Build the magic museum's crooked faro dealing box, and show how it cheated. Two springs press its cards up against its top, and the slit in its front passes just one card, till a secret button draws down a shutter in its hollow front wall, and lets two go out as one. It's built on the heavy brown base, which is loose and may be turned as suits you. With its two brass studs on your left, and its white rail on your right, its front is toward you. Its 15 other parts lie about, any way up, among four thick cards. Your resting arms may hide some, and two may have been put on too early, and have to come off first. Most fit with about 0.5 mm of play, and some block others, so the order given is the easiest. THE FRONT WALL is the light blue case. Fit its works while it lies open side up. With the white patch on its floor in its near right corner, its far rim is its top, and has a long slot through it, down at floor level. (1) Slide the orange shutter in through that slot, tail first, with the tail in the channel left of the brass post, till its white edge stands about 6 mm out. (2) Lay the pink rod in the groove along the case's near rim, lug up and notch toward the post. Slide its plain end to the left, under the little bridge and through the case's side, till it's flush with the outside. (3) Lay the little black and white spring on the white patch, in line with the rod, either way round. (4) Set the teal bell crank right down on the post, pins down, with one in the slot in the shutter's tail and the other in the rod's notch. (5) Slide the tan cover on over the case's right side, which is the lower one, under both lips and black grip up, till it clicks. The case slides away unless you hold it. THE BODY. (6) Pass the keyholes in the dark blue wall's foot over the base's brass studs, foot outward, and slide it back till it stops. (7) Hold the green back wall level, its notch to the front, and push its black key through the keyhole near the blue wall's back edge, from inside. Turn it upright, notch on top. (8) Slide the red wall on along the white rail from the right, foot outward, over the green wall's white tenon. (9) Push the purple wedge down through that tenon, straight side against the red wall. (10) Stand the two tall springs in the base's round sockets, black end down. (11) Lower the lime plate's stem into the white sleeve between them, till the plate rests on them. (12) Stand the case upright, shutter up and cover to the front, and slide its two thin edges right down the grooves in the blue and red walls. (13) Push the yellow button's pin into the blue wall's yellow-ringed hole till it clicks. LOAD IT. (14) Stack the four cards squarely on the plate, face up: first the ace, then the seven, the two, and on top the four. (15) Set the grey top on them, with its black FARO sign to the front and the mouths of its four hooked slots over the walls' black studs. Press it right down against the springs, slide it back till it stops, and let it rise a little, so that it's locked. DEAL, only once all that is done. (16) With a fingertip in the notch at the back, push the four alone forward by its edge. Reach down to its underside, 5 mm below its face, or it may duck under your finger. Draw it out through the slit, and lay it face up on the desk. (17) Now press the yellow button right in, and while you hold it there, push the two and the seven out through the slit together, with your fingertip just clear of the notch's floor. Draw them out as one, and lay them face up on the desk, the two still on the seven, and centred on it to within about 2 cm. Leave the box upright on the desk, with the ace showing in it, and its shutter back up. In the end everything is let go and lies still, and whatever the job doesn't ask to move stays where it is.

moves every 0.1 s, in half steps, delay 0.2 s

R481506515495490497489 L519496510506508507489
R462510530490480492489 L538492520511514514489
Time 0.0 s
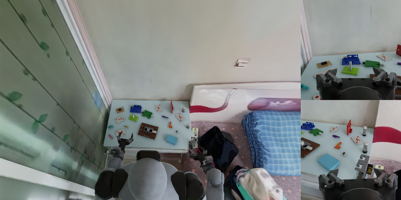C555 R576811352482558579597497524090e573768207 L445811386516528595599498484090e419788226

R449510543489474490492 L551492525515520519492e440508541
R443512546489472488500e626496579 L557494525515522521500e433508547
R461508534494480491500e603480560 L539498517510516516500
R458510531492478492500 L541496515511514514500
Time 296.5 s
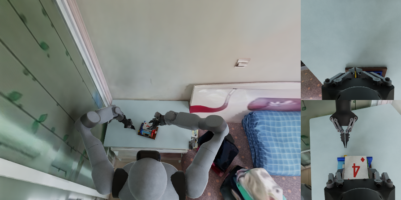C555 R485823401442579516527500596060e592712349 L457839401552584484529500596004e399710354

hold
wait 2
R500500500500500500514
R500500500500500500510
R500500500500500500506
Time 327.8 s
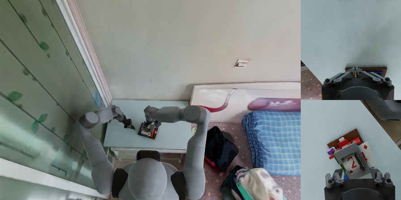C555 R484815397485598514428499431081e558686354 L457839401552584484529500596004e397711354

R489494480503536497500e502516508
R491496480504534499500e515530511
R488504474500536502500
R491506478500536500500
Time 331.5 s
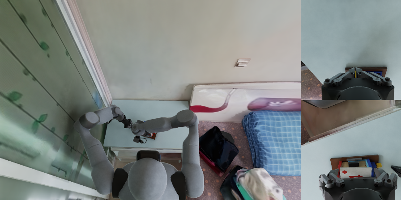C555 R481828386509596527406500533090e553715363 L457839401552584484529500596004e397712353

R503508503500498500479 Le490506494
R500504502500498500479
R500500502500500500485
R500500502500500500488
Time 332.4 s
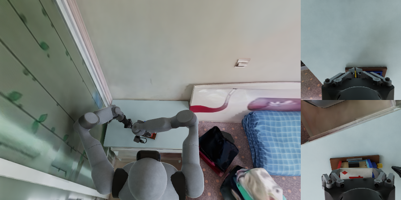C555 R481830387509596527405500532082e553716363 L457839401552584484529500596004e396712353

hold
R501500494498498500490
R499500488498494500490
R500498482498492500490
R499498478496492501490
R497498478
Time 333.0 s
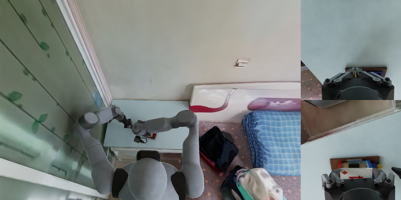C555 R481830385508596527404500529082e553716363 L457839401552584484529500596004e396712353

R494500477
R493500473e500512500
R493500469e500514500
R491500469
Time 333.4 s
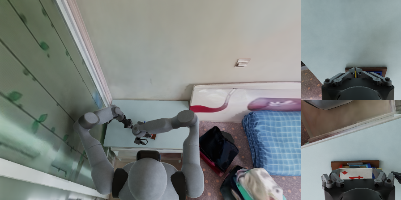C555 R480829382508596526404500528082e553716363 L457839401552584484529500596004e396712353

R491500471
R497474470
R504450464
R527448492
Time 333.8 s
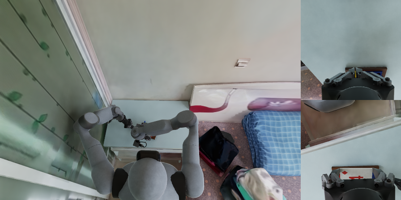C555 R479828376508597525404500528082e555716363 L457839401552584484529500596004e396712353

R551462517
R566468525
R538480513
R539492515e530468489
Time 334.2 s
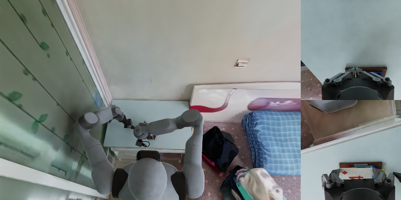C555 R488819377507596525404500528082e563710361 L457839401552584484529500596004e396712353

R556496520e543466483
R573494532
R545496518
R545500518
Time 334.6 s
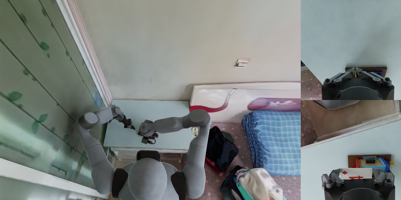C555 R499819381507597525404500528082e572706357 L457839401552584484529500596004e396712353

R557502523
R571504530e550480476
R543502518e525480484
R541518515
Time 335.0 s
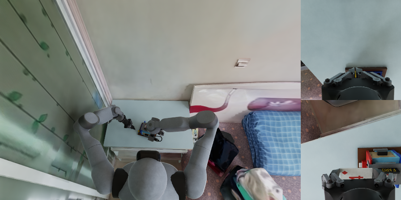C555 R508820386507597525404500527082e579705355 L457839401552584484529500596004e396712353

R545536518
R558546521
R536528512
R522538507
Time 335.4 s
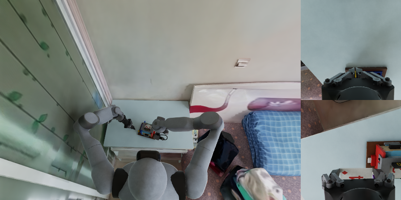C555 R517825390507596526404500527082e584705352 L457839401552584484529500596004e396712353

R516558508
R523568503
R515546501
R507536502
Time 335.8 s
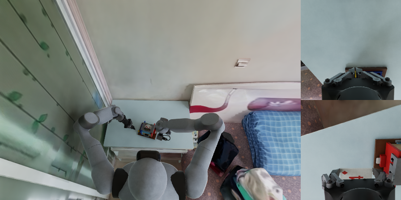C555 R522835391507596525404500528082e585710352 L457839401552584484529500596004e396712353

R503534503
R506534501
R504528501
R502522501
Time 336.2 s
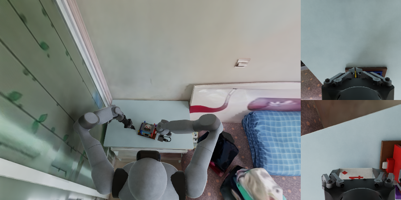C555 R523842392507596525404500528082e585714353 L457839401552584484529500596004e396712353

R500516500
R500514500
R500512500
R500512500
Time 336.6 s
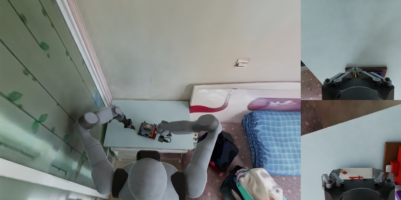C555 R523846392507596525404500528082e584717354 L457839401552584484529500596004e396712353

R500510500
R500510500
R498508500
R498504500
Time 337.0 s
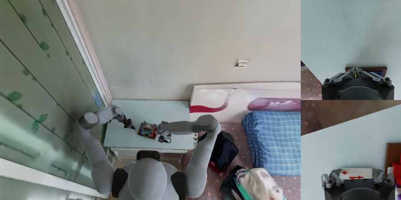C555 R523848392507596525404500528082e584718354 L457839401552584484529500596004e396712353

hold
hold
hold
R500500498502498500514
R500500498502498500509
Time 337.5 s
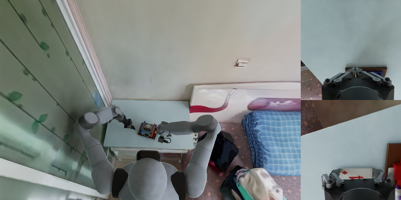C555 R523849392507596525404500528082e583718355 L457839401552584484529500596004e396712353

R500500498500500500507
hold
hold
hold
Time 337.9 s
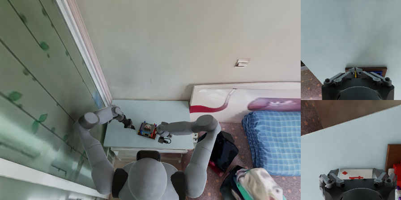C555 R523849392507596526404500527089e583718354 L457839401552584484529500596004e396712353

hold
R497486497
R496472493
R496446493498488500500
R497432495498478500500
R499450502500486500500
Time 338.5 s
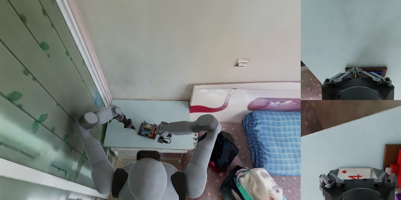C555 R522844390506597525403500524089e584715354 L457839401552584484529500596004e396712353

R499458502498480499460
R499450502496468499460
R498438511498464500460
R498440509498464499460
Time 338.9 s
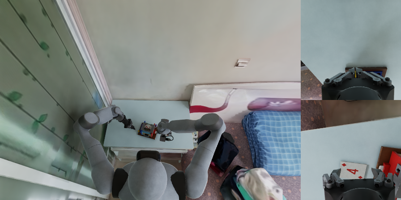C555 R521831391501597523400501502053e587705350 L457839401552584484529500596004e396712353

R492446510498464499460
R489452513498464500466
R484460518498464500483
R479464524500466500500
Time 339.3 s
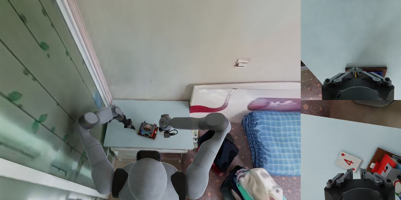C555 R518822391496598521403501477003e589698348 L457839401552584484529500596004e396712353

R472470527500464500500
R467476526500464500500
R464482531500464502500
R460488532500464502500e458476514
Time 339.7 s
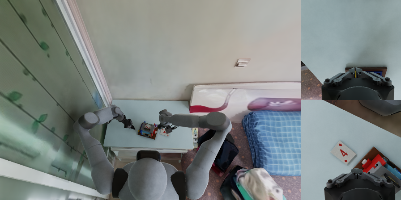C555 R513816396491598518412500452000e587695348 L457839401552584484529500596004e396712353

R457496535500466502500e445472517 Le491504496
R462496538502464500500 Le490504494
R462500540502466500500
R457506535502466501500e445492519
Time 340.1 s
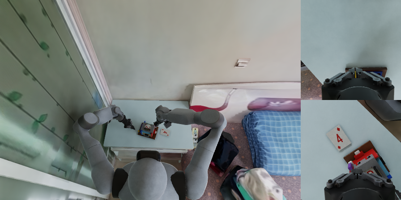C555 R503814402484598514430499429000e579692351 L457839401552584484529500596004e395713353

R456510531500464502500e432482518 L510504498
R468510537502464500500 L519508493
R473518535504468501500 L524510490
R479526524502472501500e454504513 L520510491
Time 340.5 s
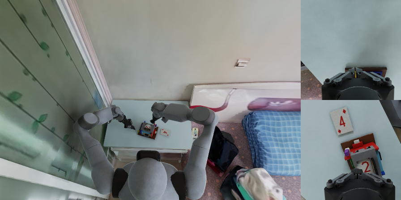C555 R493816408479597510452498412000e569692354 L458839401552584484528500596004e395713353

R486526511500480500500e457498510 L515508494
R499520515501488498500 L510504498
R502518510502492500500 L504500499
R501522504502494500500
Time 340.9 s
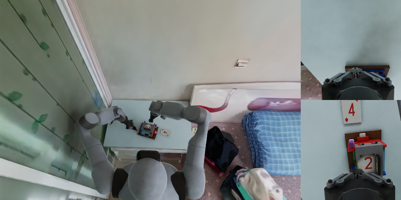C555 R488820411477597507467499406000e561693357 L461841400552584484529501596004e396714354

R500518500500494500500
R500516500
R503514503500496500500
R500516502500494500500
